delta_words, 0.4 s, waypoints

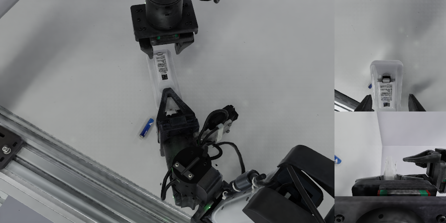R 7 608 354, -19 2 98, -1 -100 2, 22. L -3 564 432, -1 100 2, 99 1 17, 43. Camera 703, 1 88 47, 100 -1 0

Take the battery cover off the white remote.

R close 22 L left 6 up 5 away 2 tipaway 1 ccw 1 tipleft 1 close 1
